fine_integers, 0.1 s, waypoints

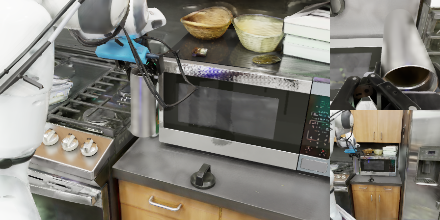R 539 391 279, 26 13 -96, -47 88 -1, 75. Camera -93 -521 780, 54 69 -47, 79 -62 0
53873,39097,27927,-6938,27649,925,7531

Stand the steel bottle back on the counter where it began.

54629,38017,27036,-7035,27451,1014,3494
